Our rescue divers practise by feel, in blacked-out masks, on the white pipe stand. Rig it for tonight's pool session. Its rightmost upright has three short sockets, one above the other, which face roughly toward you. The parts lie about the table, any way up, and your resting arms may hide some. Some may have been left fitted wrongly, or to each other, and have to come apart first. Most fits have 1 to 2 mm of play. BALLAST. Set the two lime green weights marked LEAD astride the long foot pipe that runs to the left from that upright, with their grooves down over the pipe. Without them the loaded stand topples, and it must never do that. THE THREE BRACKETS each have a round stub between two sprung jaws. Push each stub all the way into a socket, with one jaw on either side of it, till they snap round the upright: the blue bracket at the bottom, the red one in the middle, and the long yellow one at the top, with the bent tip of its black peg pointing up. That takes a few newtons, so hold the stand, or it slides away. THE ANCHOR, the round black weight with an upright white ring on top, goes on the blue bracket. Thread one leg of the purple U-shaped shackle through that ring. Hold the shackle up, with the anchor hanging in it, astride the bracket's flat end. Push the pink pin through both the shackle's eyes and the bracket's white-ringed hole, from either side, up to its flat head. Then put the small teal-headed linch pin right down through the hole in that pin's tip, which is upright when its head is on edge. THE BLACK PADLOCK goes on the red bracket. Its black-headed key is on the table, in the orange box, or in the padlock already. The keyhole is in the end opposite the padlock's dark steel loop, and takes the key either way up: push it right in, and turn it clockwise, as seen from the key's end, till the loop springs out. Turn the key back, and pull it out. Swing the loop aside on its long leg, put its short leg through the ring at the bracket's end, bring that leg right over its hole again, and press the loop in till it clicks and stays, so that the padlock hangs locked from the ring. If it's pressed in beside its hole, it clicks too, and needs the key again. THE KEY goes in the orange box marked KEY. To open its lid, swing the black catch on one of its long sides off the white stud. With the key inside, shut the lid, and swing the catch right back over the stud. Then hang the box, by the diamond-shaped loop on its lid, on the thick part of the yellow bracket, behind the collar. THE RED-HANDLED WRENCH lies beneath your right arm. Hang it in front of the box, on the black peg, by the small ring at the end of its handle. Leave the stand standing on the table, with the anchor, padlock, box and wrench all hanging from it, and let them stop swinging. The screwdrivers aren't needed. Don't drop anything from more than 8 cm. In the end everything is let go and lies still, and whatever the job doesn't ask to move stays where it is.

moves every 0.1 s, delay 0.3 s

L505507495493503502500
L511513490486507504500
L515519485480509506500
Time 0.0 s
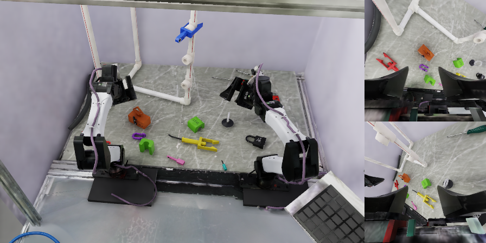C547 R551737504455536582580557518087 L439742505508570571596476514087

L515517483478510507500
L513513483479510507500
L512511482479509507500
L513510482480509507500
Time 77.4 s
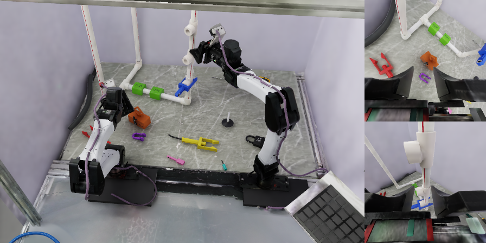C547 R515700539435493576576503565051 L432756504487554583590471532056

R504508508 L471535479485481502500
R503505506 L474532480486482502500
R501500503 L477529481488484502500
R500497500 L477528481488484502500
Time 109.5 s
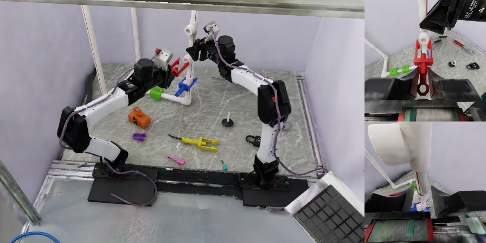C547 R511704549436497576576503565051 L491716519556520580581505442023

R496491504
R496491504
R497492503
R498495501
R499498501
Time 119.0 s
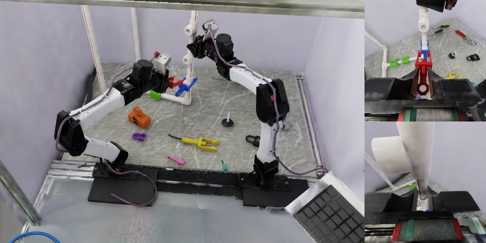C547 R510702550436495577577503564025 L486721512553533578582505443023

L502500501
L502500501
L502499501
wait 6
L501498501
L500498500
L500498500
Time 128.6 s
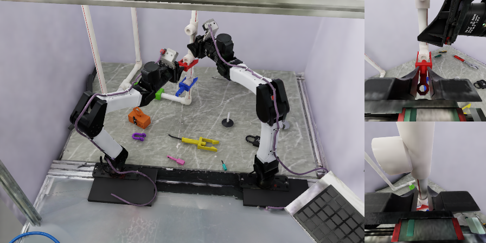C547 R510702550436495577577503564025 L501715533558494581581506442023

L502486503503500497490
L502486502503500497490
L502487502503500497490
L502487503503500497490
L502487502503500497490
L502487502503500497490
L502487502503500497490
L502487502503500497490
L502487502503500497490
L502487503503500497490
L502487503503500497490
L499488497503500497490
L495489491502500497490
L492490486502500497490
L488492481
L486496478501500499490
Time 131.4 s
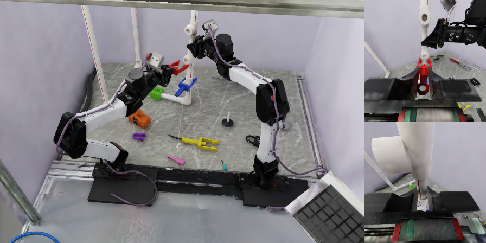C547 R510702550436495577577503564025 L490705517558484580581505442023

L496531492492499507490
L495531491492499507490
L494530489493499506490
L495530491493499506490
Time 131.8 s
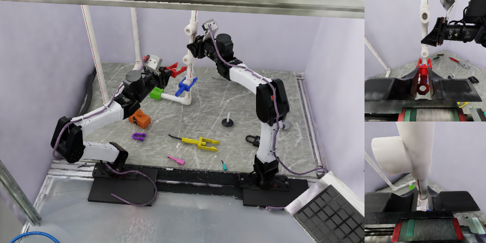C547 R510702550436495577577503564025 L489706515558485580581505442023

L497531494493499506490
L499531497493499506490
L500531499493499507490
L500531499493499507490
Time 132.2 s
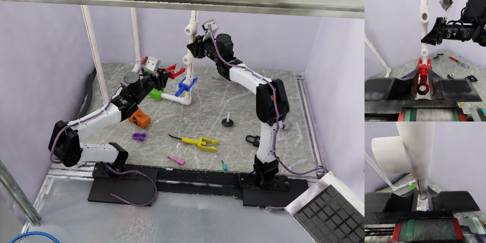C547 R510702550436495577577503564025 L487705513558485580582504442023

L500529499493500506490
L500526499494500506490
L499517499496500504490
L499506499
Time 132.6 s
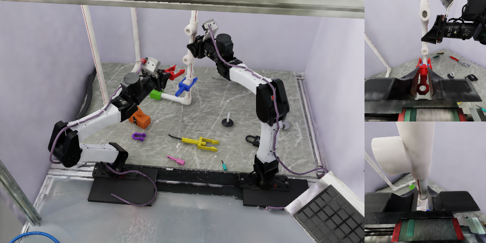C547 R510702550436495577577503564025 L487709513558488581582505442023

hold
L500497499
L501498500
L501498500
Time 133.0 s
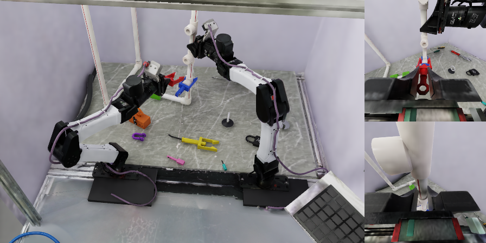C547 R510702550436495577577503564025 L487714512558494581581506442023

hold
hold
hold
hold
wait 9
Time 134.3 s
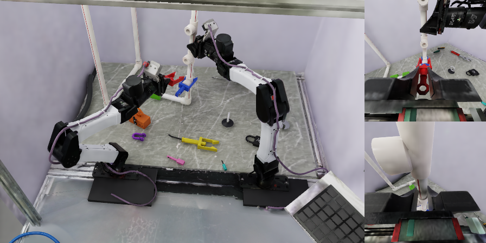C547 R510702550436495577577503564025 L487714512558493581581506442023

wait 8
L502495503504499497490
L504491505508499493490
L506491509508499493490
L506490510507500494490
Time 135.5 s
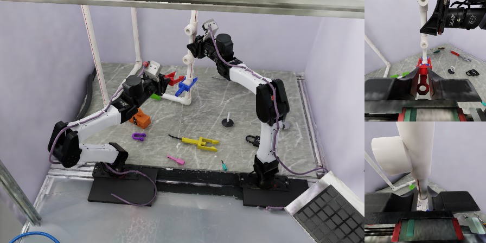C547 R510702550436495577577503564025 L487713512558493581581506442023

L505487510506500496490
L502487506505500496490
L502489506504500497490
L502490506503500498490
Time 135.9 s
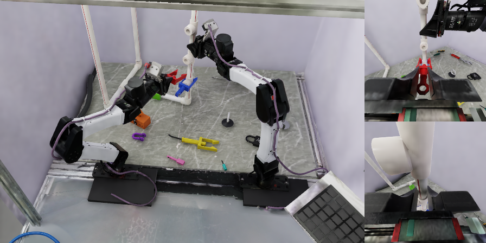C547 R510702550436495577577503564025 L490713515557487581582505443023

L503492508
L504493509
L502490507
L500486505503500497490
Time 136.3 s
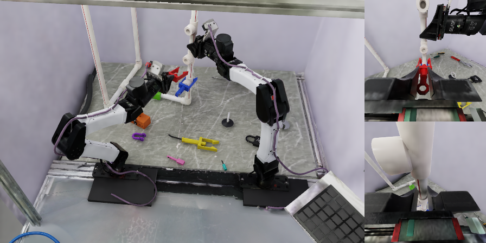C547 R510702550436495577577503564025 L491713517557485581582505443023

L498483503503500497490
L497482502503500497490
L497484502503500497490
L498484502503500497490
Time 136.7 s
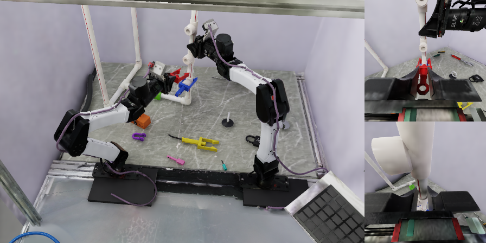C547 R510702550436495577577503564025 L492715518557486581582505443023

L498485501503500497490
L500487500502501498490
L500492499
L500497499
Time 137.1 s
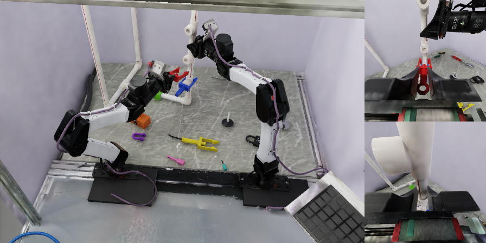C547 R510702550436495577577503564025 L491713519556484581582505444023

hold
L500502499
L499502499
L499502500
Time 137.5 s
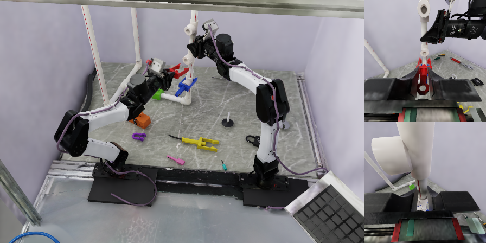C547 R510702550436495577577503564025 L492710519557482580582505443023

L499502500
L500503500
L500504500
L500504500
L500503500
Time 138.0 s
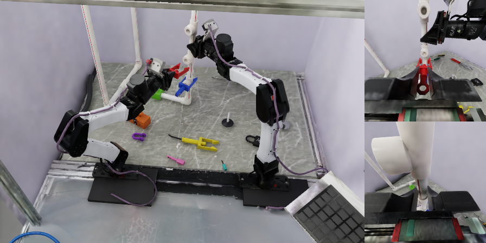C547 R510702550436495577577503564025 L491710518557482580582505443023

L500502500
hold
hold
hold
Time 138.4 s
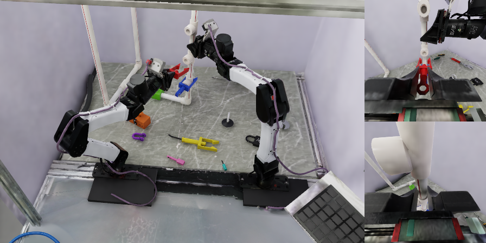C547 R510702550436495577577503564025 L491710518557483580582505443023

hold
L500500500504500497490
L500499500508500495490
L500499500511500493490
L500501501512500493490
L500501501513500493490
L499497500515500492490
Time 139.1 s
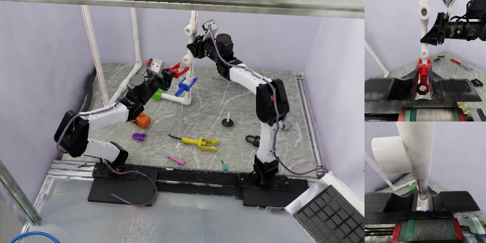C547 R510702550436495577577503564025 L491709518556477579582504443023

L498495499513500494490
L498494498510500496490
L498494497507500498490
L498498498505499499490
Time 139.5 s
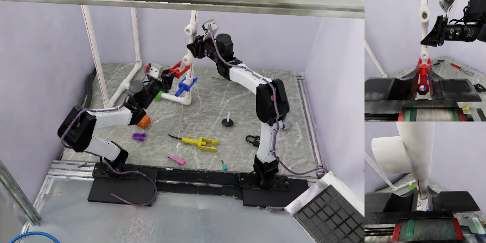C547 R510702550436495577577503564025 L492711519555467577582504443023

L499504499
L500508500
L500510501
L501508501
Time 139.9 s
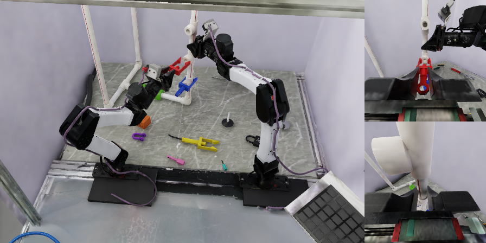C547 R510702550436495577577503564025 L491707518553460575582504443023

L500504500
hold
hold
hold
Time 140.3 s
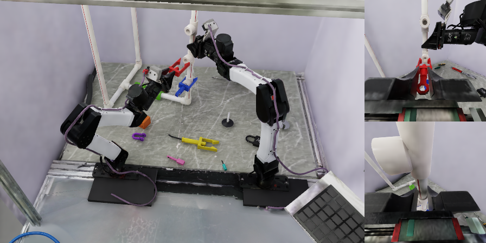C547 R510702550436495577577503564025 L491709519553461575583506444023

hold
L504498505499501500490
L508496510498501500490
L512495515
L513489518
L513484518
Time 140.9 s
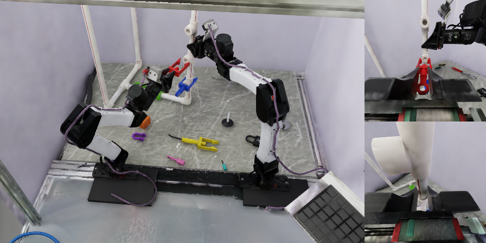C547 R510702550436495577577503564025 L491710519554462575583506444023

L512481518502501497490
L513480517503501497490
L512476516504501496490
L509476511504501495490
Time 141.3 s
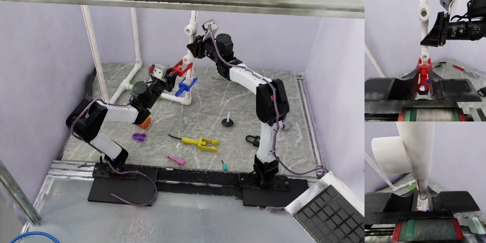C547 R510702550436495577577503564025 L495713524554467577583507444023

L507477509504502495490
L506477508504502495490
L504477506505502495490
L505477506504502495490
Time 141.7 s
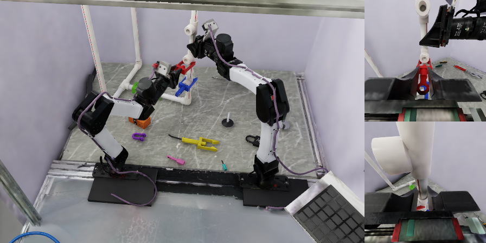C547 R510702550436495577577503564025 L498713529554468577583507445023

L505477507504502495490
L506477508504501495490
L506477509504501495490
L505478507504501495490
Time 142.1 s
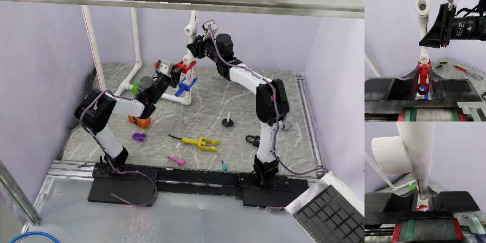C547 R510702550436495577577503564025 L499713530555467577583507444023

L503478506504501495490
L503478505504501495490
L502478505504501495490
L502478505503501495490
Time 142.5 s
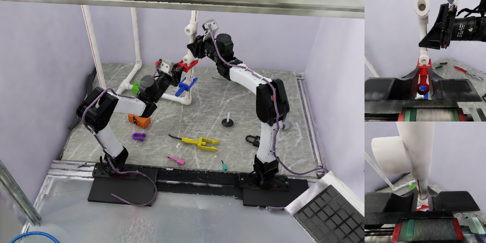C547 R510702550436495577577503564025 L500713531555467577583507444023

L502478505503501495490
L502478505503501495490
L502479505503501496490
L501480504503501496490
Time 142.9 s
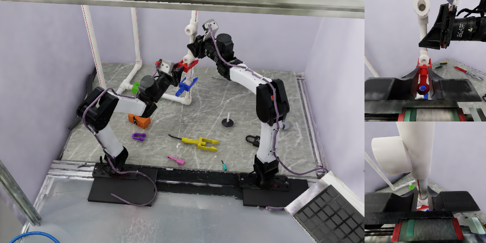C547 R510702551436495577577503564025 L501713531555466577583507444023

R498500499 L501481504503501496490
R498500498 L501481504503501496490
R498500499 L501482504503500496490
R499500499 L501482504503500496490
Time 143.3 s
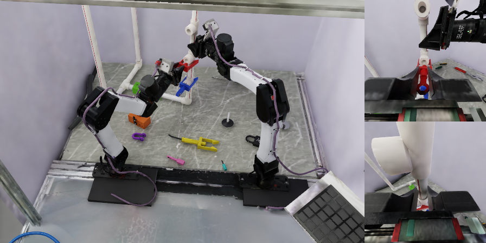C547 R511702551437495577577503564025 L501712531555466576582507444023

R499500499 L501482504503500496490
L501482504503500496490
L501482504503500496490
L501482504503500496490
L501482504503500496490
L501481504503500496490
L497483498503500496490
R500500500 L494484493502500497490
L490486488502500497490
L487488483502500497490
L484491480
L484494478501500498490
L484494477
L485497478
L485499478500500499490
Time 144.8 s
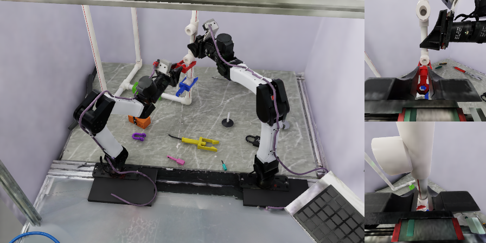C547 R511702551437495577577503564025 L498711528555465576582507444023

L486502479
L487506480498499501490
L488512481496499502490
L490516484495499504490
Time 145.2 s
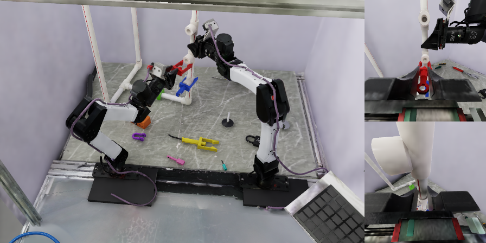C547 R511702551437495577577503564025 L493708522554462575582507444023

L491517487495499504490
L493517490495499505490
L496518493495499505490
L496518494495499505490
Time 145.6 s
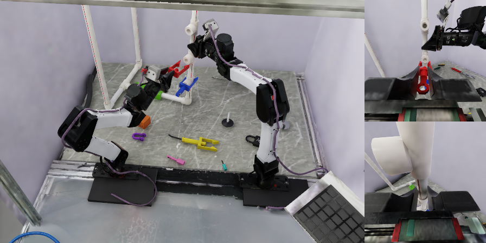C547 R511702551437495577577503564025 L489707516554460574582506443023

L496517494496499504490
L495517493496499504490
L495515492496499504490
L496514493496499504490
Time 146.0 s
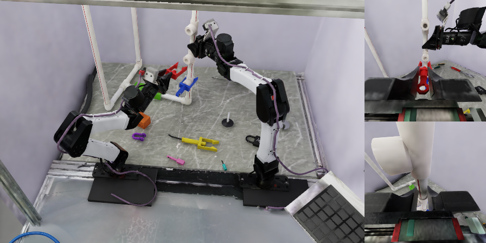C547 R511702551437495577577503564025 L488708514554461575583506444023

L498514495496499503490
L499516498496499504490
L500518500496499504490
L500516500496499504490
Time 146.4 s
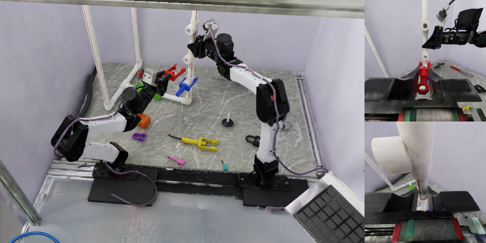C547 R511702551437495577577503564025 L486707512553461575583506444023

L500515500496499504490
L500514500497499503490
L500512500497500503490
L500508500
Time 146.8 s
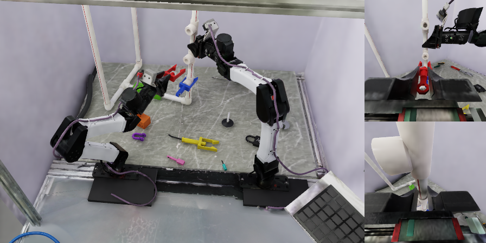C547 R511702551437495577577503564025 L486708512554462575583506444023

L500503500
hold
hold
hold
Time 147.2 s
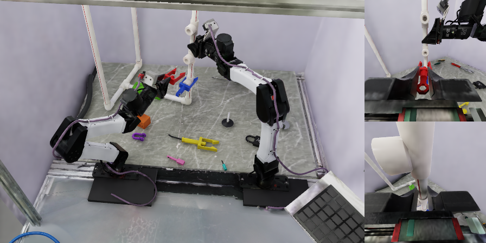C547 R511702551437495577577503564025 L487712512555466577583507444023

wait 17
L501495501502500498490
L502492503505500496490
L504489506506500495490
L505488508506500495490
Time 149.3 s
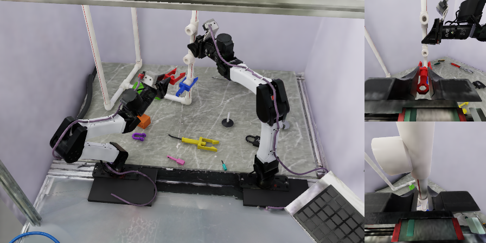C547 R511702551437495577577503564025 L487711512555465576582507444023

L505488508505500495490
L503487508504499496490
L502486508504499496490
L502485508503499497490
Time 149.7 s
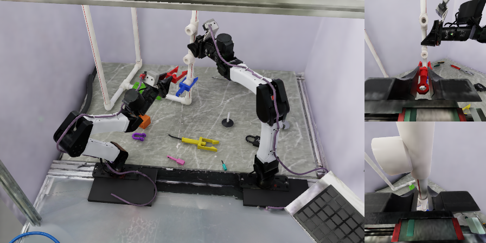C547 R511702551437495577577503564025 L489711514554462575582506443023

L502484509503499497490
L502482510503499497490
L501481509503499496490
L500481507503499496490
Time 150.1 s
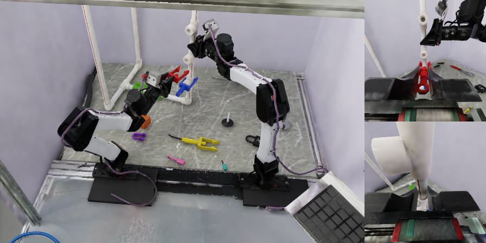C547 R511702551437495577577503564025 L491713515555462575582506443023

L499482505503499496490
L498482504503499497490
L498483504503499497490
L498483504503499497490
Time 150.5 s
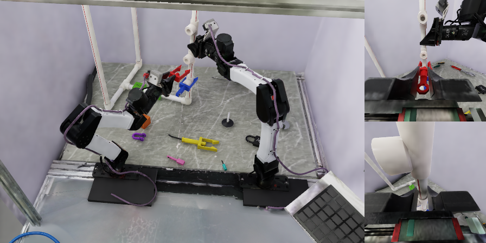C547 R511702551437495577577503564025 L491712516555461574582506443023

L498486504502499497490
L499492503
L500499502
hold
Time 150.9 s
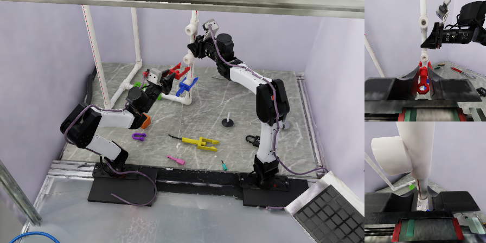C547 R511702551437495577577503564025 L491708517553458574583506444023

hold
hold
hold
hold
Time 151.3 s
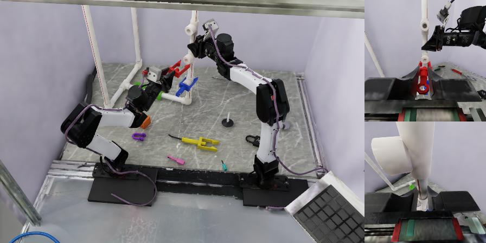C547 R511702551437495577577503564025 L491708518553458574583505444023

L501499501504500498490
L502498503508500496490
L502498503507500496490
L499498500506500498490
L496494495505500498490
L496495494504500499490
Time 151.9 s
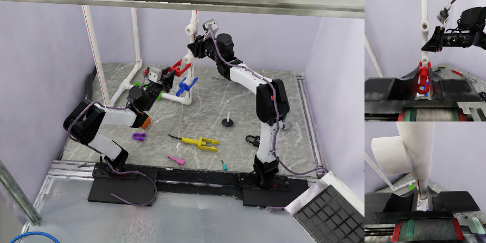C547 R511702551437495577577503564025 L493709520552455573583505444023

L497500496
L498503497
L499504497
L499505498
